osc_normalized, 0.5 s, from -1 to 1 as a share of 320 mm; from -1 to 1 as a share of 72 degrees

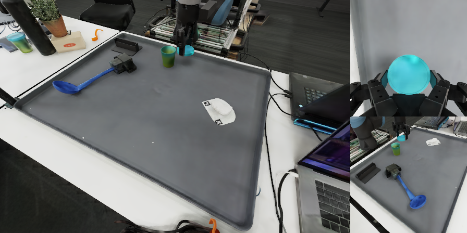R 297 115 102, 0 0 -100, 100 0 0, 69. Camera 836 313 412, -54 -24 -81, -42 91 2

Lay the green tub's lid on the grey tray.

[0.001, 0.101, -0.208, 0.000, 0.000, 0.000, 0.32]
